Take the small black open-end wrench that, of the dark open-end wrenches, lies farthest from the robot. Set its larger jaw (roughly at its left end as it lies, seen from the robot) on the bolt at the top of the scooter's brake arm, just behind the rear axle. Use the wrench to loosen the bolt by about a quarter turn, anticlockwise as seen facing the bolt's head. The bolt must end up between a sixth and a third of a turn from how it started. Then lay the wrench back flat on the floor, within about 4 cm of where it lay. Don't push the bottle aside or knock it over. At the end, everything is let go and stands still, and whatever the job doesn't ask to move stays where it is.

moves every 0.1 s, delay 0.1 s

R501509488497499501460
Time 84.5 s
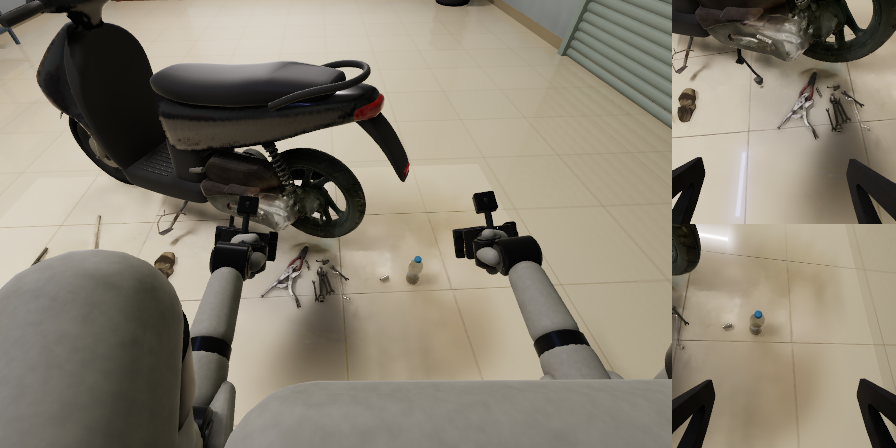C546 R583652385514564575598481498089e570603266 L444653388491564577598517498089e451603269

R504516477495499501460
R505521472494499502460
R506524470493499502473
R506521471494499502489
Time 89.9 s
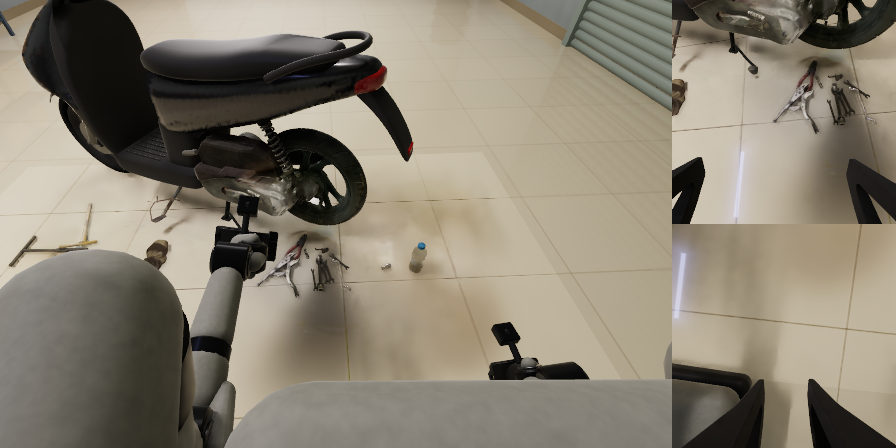C546 R588701319495593538599500513027e579604234 L444653388491564577598517498089e451603269

R500522500e500522500 L500522500e500522500
R500522500e500522500 L500522500e500522500
R500522501e500522500 L500522500e500522500
R500521501e500522501 L500522500e500522500
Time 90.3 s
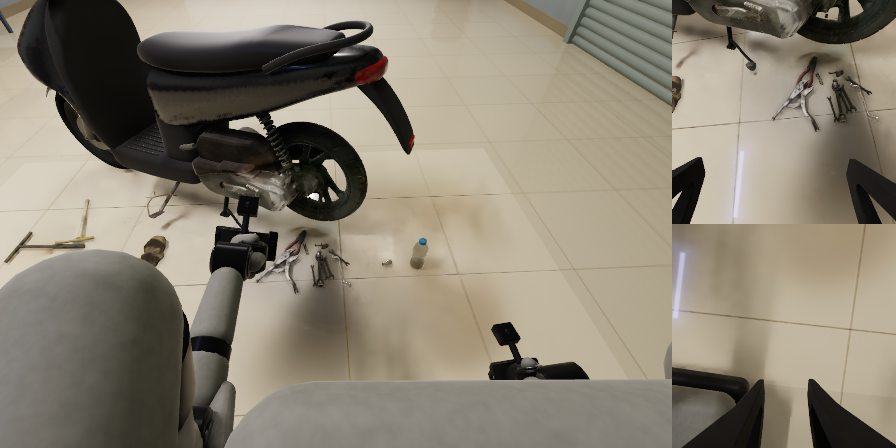C546 R588701319495593538599500513027e579604234 L444653388491564577598517498089e451603269

R500522501e500522500 L500522500e500522500
R500522501e500522500 L500522500e500522500
R500522501e500522500 L500522500e500522500
R500522500e500522500 L500522500e500522500
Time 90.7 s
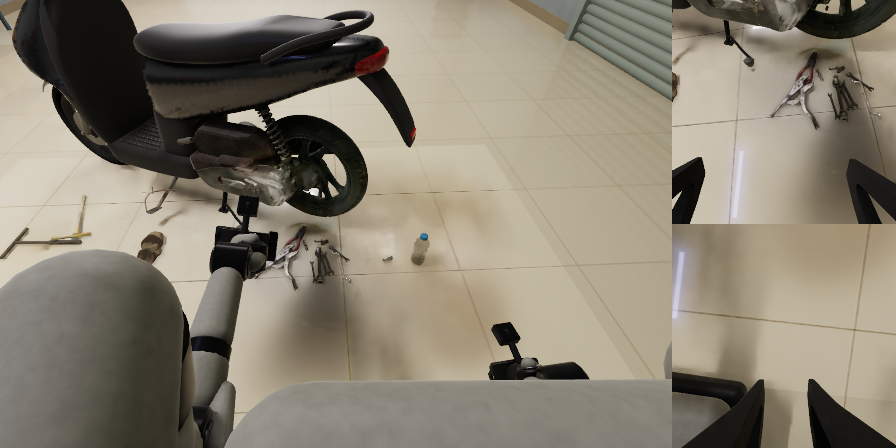C546 R588701319495593538599500513027e579604234 L444653388491564577598517498089e451603269

R500522500e500522500 L500522500e500522500
R500522500e500522500 L500522500e500522500
R500521501e500522500 L500522500e500522500
R500521500e500522500 L500522500e500522500
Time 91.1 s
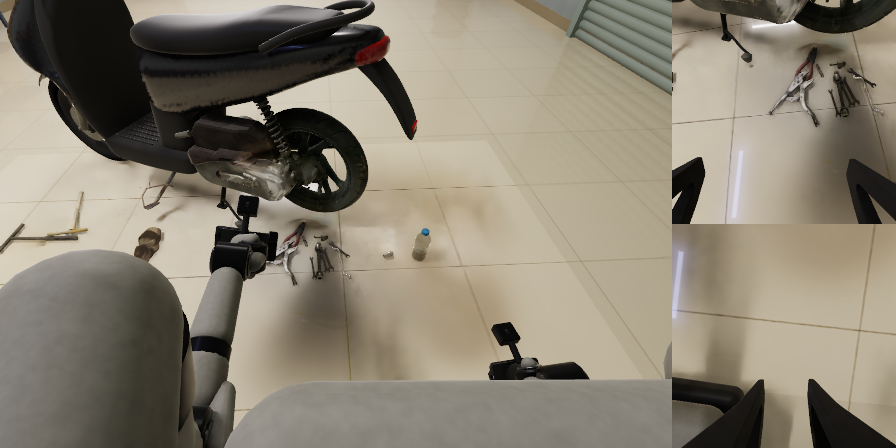C546 R588701319495593538599500513027e579604234 L444653388491564577598517498089e451603269

R500521501e500522500 L500522500e500522500
R500521501e500522501 L500522500e500522500
R501521501e500522501 L500522500e500522500
R500522500e500522500 L500522500e500522500
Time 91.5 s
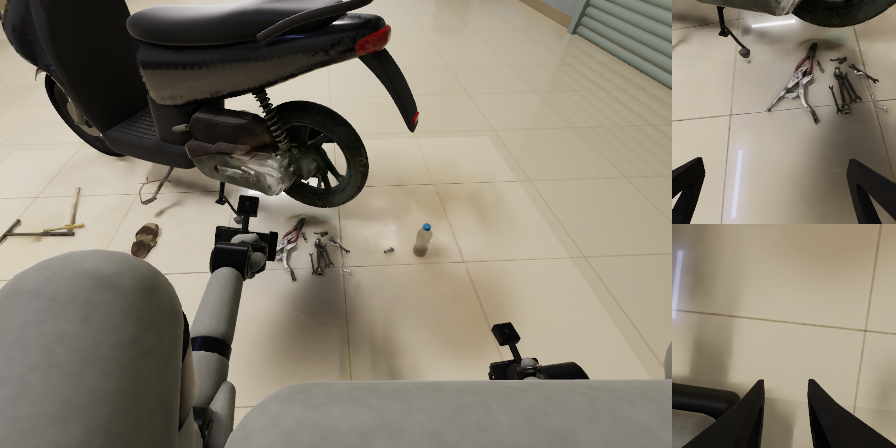C546 R587701319495593537599500513027e579604234 L444653388491564577598517498089e451603269

R500522501e500522500 L500522500e500522500
R500521501e500522501 L500522500e500522500
R500521501e500522500 L500522500e500522500
R500521501e500522500 L500521500e500522500
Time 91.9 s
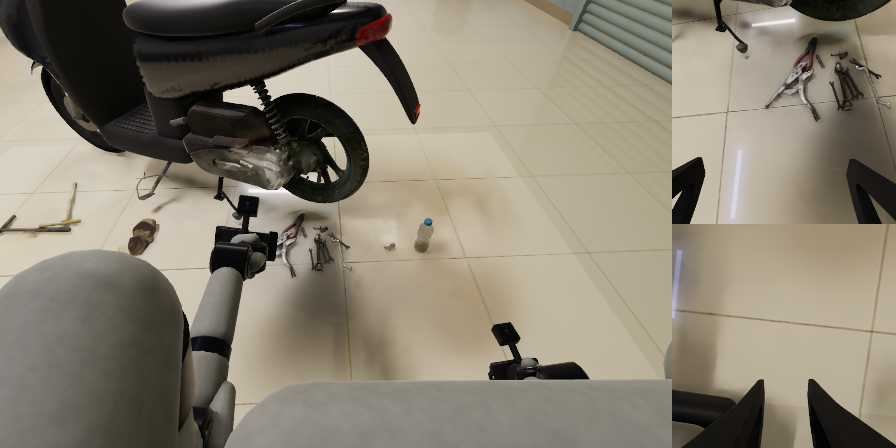C546 R587701319495593537599500513027e579604234 L444653388491564577598517498089e451603269

R500521501e500522501 L500522500e500522500
R500515501e500516501 L500516500e500516500
R501509501e500510501 L500510500e500510500
R500505501e500506500 L500506500e500506500
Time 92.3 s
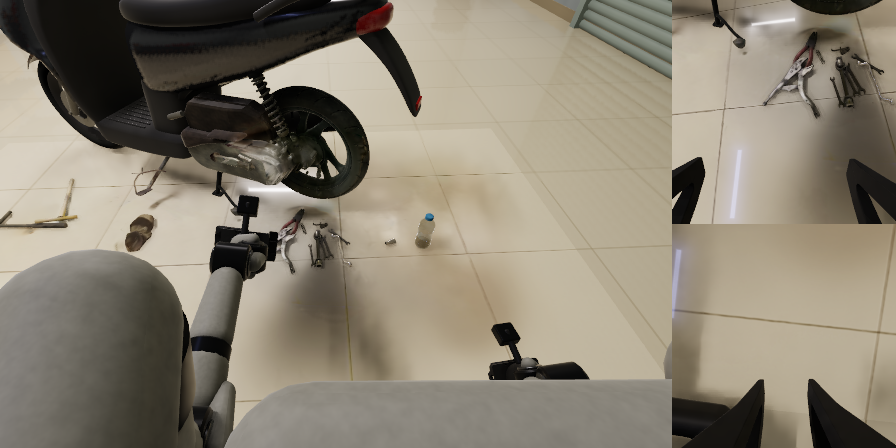C546 R588701319495593537599500513027e579604234 L444653388490564576598518498089e452603269

R500504501e500505500 L500505500e500505500
R500503502e501506500 L500504500e499506500
R500503504e501506500 L500504500e499507500
R500503503e500506500 L500505500e500506500
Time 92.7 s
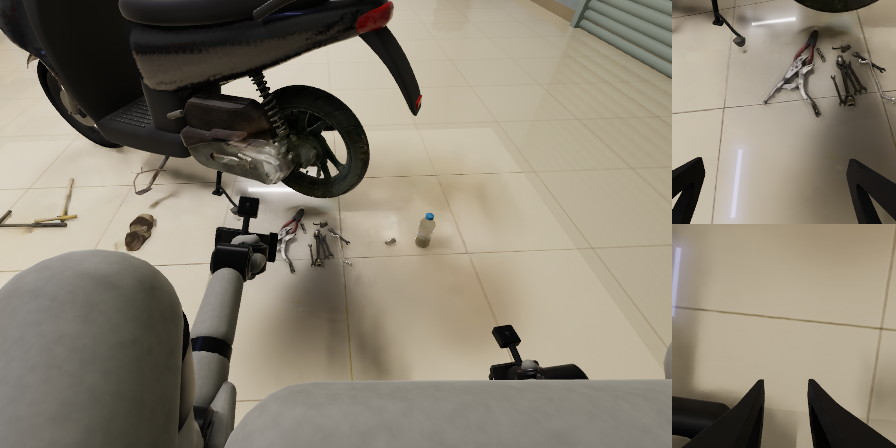C546 R588702319495593537599500513027e579604235 L444654388490564576598518498089e452603269

R500503502e500505500 L501504500e500505500
R500503502e501505500 L501504500e499505500
R500503502e501506500 L500504500e499506500
R499502503e501507499 L500504500e499507500
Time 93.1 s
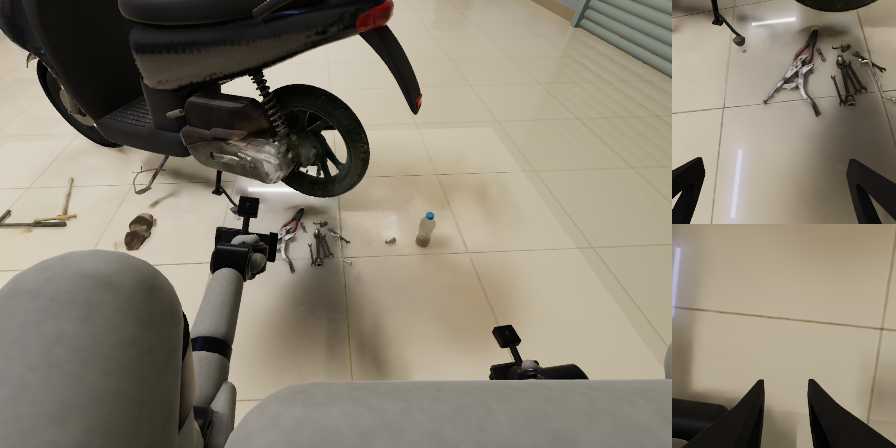C546 R588702318495593537599500513027e579604235 L444654388490564576598518498089e452603269

R499503503e500506500 L500505500e499506500
R500504501e500505500 L500504500e500505500
R500503502e501505500 L500504500e500505500
R500504501e501506499 L501503500e499506500
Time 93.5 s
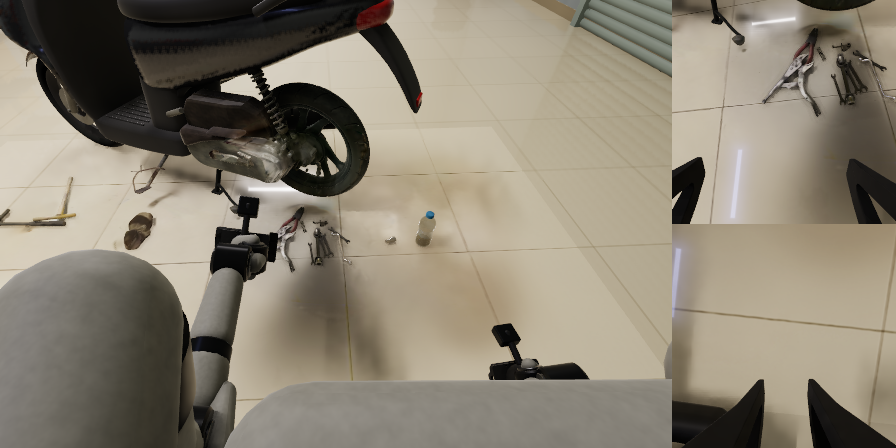C546 R588702318495593537599500513027e579605235 L444654388490564576598518498089e452603269

R500503503e501507499 L500504500e499507500
R500503503e500506500 L500505500e499506500
R500502502e500504500 L501503500e500504500
Re501503499 Le500503500
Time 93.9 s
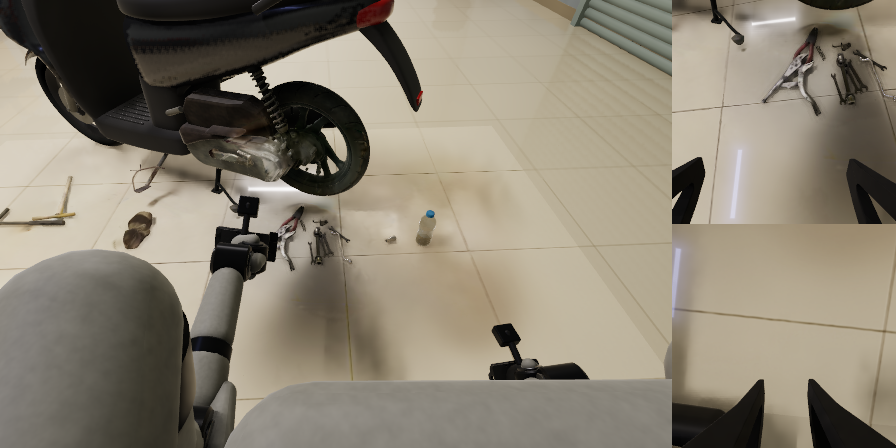C546 R588702319495593537599500513027e579604235 L444653388490564577598518498089e452603269

Re501502499 Le499503500
Re501503499 Le499503500
Re501503499 Le499503500
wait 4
B505499504
B510499507
B515498509
B518497511
B519496511
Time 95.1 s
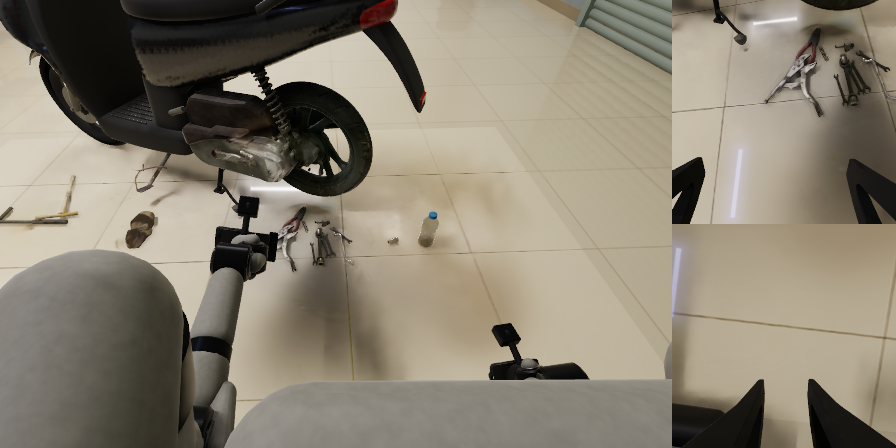C546 R588702319495593537599500513027e579604235 L444653388490564577598518498089e452603269

B519496511
B519496511
B519496511
B519497511
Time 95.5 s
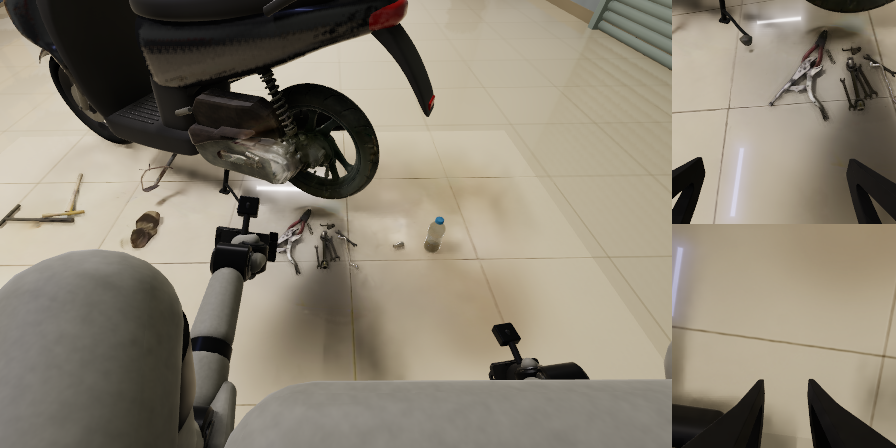C546 R588702319495593537599500513027e579604235 L444653388490564577598518498089e452603269

B519496511
B519496511
B519496511
B519496511
